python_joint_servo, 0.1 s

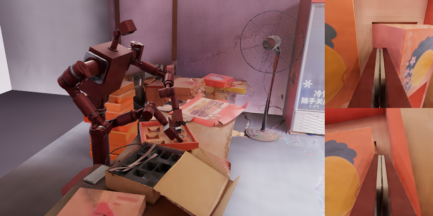R joints 150 -95 -93 -79 13 81 -14, 542 -166 71, 54 29 -79, 38 -92 -8, 0. L joints -7 98 13 -63 -65 39 -112, 506 -70 63, 31 -50 -81, 38 -71 58, 0. Camera 977 -1679 846, -32 88 -34, 94 34 0
right.servo_j([2.612, -1.650, -1.619, -1.379, 0.221, 1.406, -0.252])
right.gripper.move(0.000)
left.servo_j([-0.117, 1.708, 0.232, -1.105, -1.133, 0.686, -1.963])
left.gripper.move(0.000)

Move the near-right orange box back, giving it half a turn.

right.servo_j([2.628, -1.656, -1.620, -1.358, 0.211, 1.419, -0.247])
left.servo_j([-0.116, 1.713, 0.225, -1.080, -1.180, 0.678, -1.924])
